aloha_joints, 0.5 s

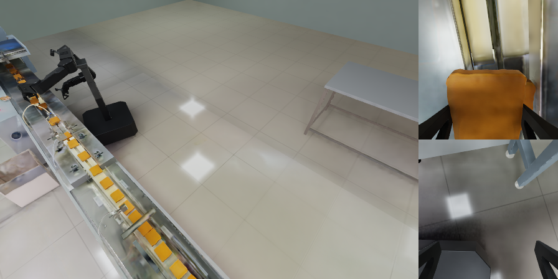R joints 22 9 0 -101 -2 1 46, 382 -257 -192, 54 -6 -84, 6 -99 11, 99. L joints 86 -46 -99 92 79 -34 -70, 550 202 90, 2 -10 -99, -99 -15 0, 67. Torso joints 120. Base. Camera -166 2569 1303, -34 -60 -72, -87 49 0
[1.497, -0.800, -1.720, 1.606, 1.373, -0.587, -1.224, 0.67, 0.383, 0.154, -0.005, -1.763, -0.036, 0.011, 0.808, 0.99, 0.120, 0.000, 0.000, 0.000]

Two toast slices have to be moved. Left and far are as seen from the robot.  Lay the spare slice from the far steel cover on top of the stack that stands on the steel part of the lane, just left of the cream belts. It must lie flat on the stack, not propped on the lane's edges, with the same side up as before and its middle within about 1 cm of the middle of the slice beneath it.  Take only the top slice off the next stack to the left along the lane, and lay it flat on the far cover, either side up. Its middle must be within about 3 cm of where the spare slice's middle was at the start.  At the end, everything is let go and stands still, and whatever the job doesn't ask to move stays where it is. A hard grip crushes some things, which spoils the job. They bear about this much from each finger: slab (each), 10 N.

[1.493, -0.937, -1.728, 1.731, 1.354, -0.488, -1.206, 0.65, 0.383, 0.154, -0.005, -1.763, -0.036, 0.011, 0.808, 0.99, 0.120, 0.000, 0.000, 0.001]
